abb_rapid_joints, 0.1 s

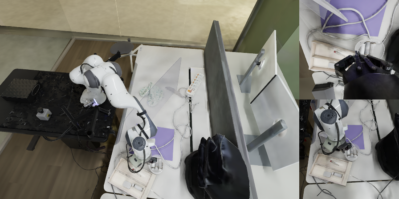R joints -38 45 -11 -89 20 136 28, 521 506 118, 0 13 -99, -4 99 13, 4. Camera 823 548 1266, -58 -6 -81, -11 99 0
MoveAbsJ [-38.2,44.6,-10.6,-88.8,19.5,136.2,28.4], vmax, fine, tool0;
g_MoveTo 4.1;

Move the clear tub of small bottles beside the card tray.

MoveAbsJ [-42.9,45.1,-10.7,-84.5,17.9,130.8,19.4], vmax, fine, tool0;
g_MoveTo 0.1;
